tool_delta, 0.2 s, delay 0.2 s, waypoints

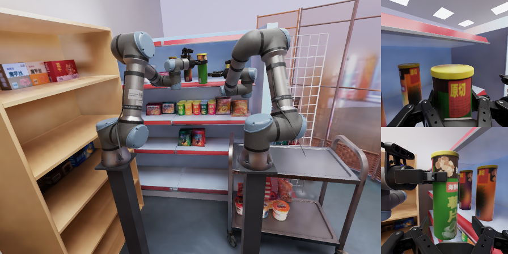R 134 162 1424, -85 0 53, 53 0 85, 88. L 86 76 1452, 73 0 68, 68 0 -73, 68. Camera 237, -3 37 93, 100 7 0

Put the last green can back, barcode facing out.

R499550380471500500500 L502517609571500499475
